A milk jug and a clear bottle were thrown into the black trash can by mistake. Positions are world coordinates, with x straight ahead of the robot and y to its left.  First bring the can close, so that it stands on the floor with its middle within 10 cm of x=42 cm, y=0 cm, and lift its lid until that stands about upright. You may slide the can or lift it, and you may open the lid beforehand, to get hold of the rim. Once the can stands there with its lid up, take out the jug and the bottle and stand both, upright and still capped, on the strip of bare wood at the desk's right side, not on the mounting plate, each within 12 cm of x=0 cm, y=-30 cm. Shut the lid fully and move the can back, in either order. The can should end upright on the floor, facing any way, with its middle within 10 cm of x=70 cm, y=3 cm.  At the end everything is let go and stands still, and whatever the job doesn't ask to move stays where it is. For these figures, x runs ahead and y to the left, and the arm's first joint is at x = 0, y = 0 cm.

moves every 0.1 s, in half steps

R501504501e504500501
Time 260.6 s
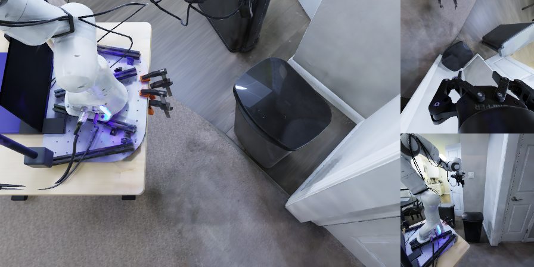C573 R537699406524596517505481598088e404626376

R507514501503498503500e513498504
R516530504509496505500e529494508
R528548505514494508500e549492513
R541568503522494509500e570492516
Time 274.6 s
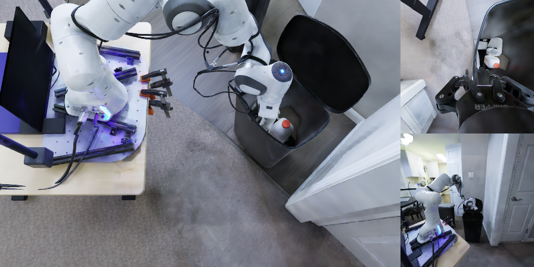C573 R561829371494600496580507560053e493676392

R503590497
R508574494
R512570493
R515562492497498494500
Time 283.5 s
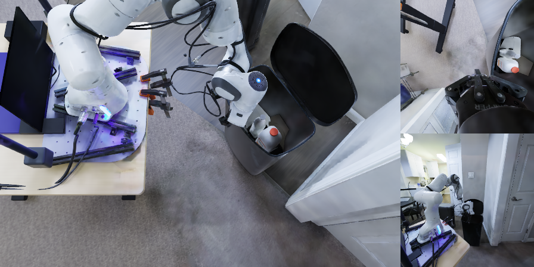C573 R531836364480598492588522542000e491675398

hold
hold
hold
R507476504501498496515
R513452507504494493515
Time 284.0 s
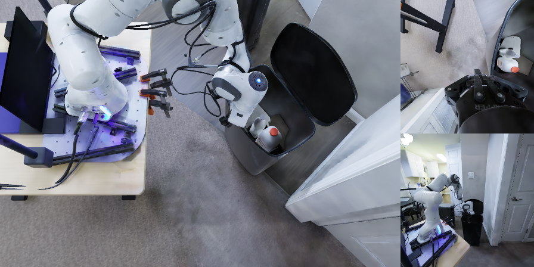C573 R532836363480598492588521542007e491674398

R530438509507490487532
R544432511508488483523
R538444509507490484535
R526460505504492487530
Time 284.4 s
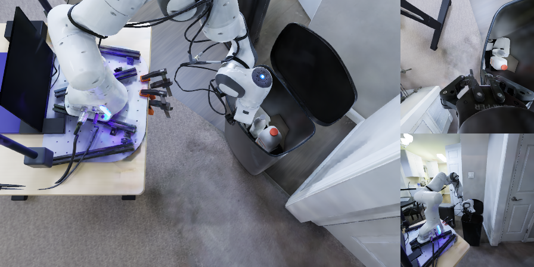C573 R539830365486599494587515547029e489670398

R516476501504494490522
R511484497503494491513
R511488497503496491500
R516488501504496490500
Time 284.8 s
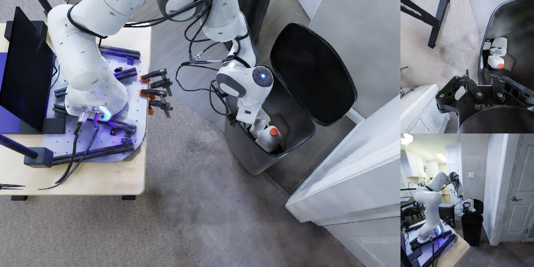C573 R541828365489599494586513549051e489669397

R516488504504496490500
R513488507504498493500
R510488507504498493500
R507490507504498496500
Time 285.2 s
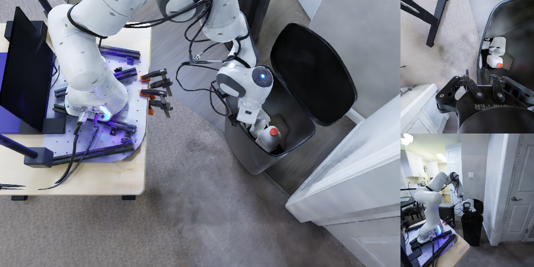C573 R543828364490599494586511550051e489669397

R506490505504498496500
R506490505504500496500
R506490505504500496500
R504490504
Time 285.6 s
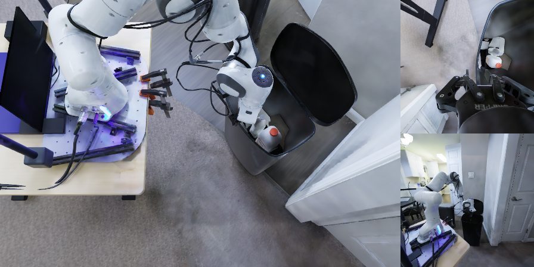C573 R544827365492600495586510550051e489669395

R500492503
R496494502
R493498502
R492500500
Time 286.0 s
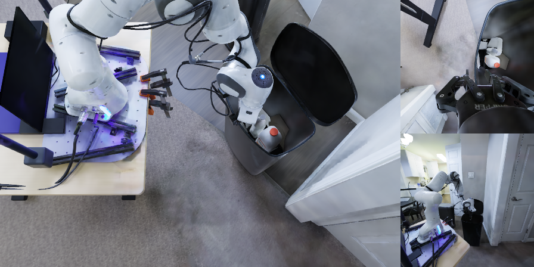C573 R544826365493600496586508550051e489668394

R494500500
R496500499
hold
hold
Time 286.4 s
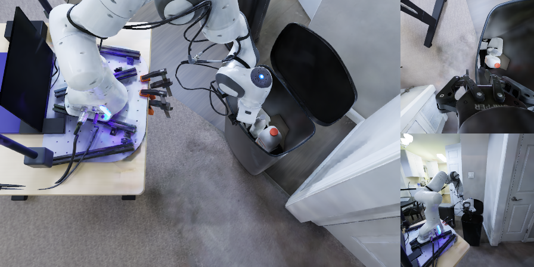C573 R543826365493600496586508550051e489668394

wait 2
R503526500
R507552501499498499500
R510576501
R514594500500498497500
R518582495
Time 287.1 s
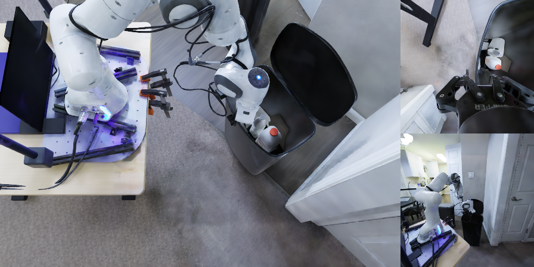C573 R542833366493600495585508552051e491672394

R520578494
R520572494
R520558497
R518552498
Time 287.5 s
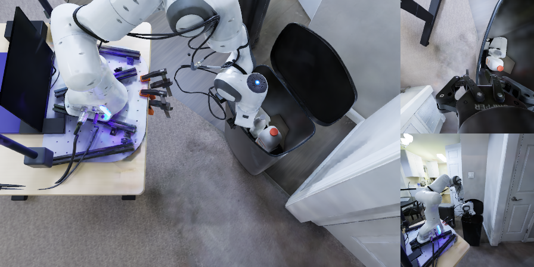C573 R543840366493600495585508552051e494678393

R516546498
R516538498
R514534500
R513528498501502499460
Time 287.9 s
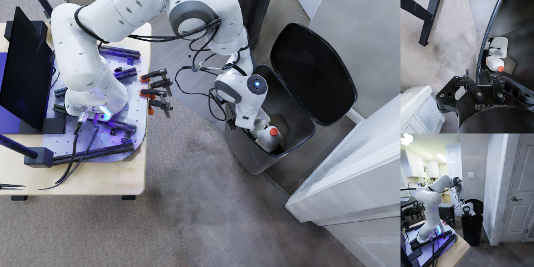C573 R543843366493600495585508552050e495681393

R513524498501502499460
R513522498501502499460
R511522497501502499461
R508520497501502499470
